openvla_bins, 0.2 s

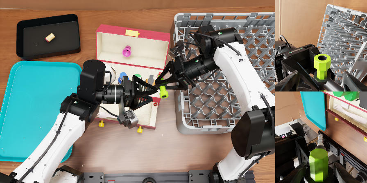R 74 -24 720, -83 40 39, 54 39 75, 28. L 38 10 686, 97 2 24, -21 54 82, 48. Camera 907, 1 -33 -94

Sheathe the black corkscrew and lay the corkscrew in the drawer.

128 128 128 128 128 128 67 132 128 127 130 130 128 143
